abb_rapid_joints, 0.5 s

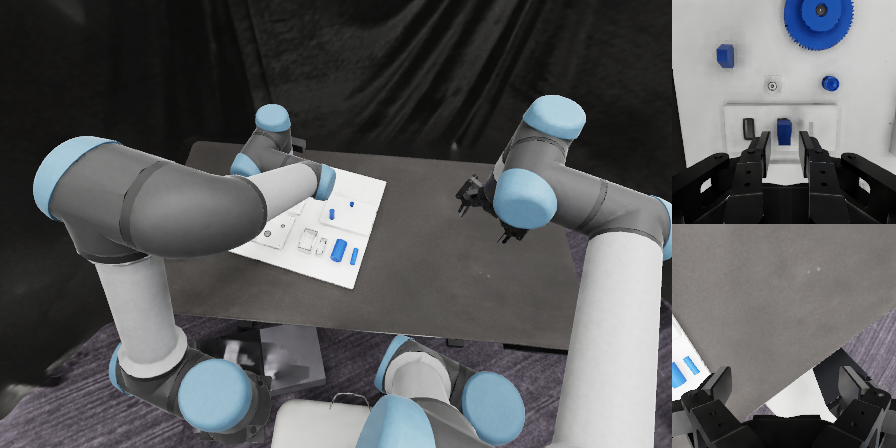R joints -205 -116 116 -89 -90 17, 330 -253 307, -2 1 -100, -66 -75 1, 85. L joints -198 -69 110 -131 -90 -3, 561 203 67, 0 0 -100, -27 -96 0, 24. Camera -87 49 963, 52 0 -85, 4 -100 3
T_ROB_R: MoveAbsJ [-204.8,-115.7,116.0,-89.0,-89.8,16.7], vmax, fine, tool0;
T_ROB_R: g_MoveTo 84.9;
T_ROB_L: MoveAbsJ [-198.3,-69.0,110.4,-131.5,-90.0,-2.9], vmax, fine, tool0;
T_ROB_L: g_MoveTo 24.4;

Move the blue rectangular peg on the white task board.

T_ROB_L: MoveAbsJ [-194.0,-61.4,98.9,-127.8,-90.1,1.4], vmax, fine, tool0;
T_ROB_L: g_MoveTo 24.2;
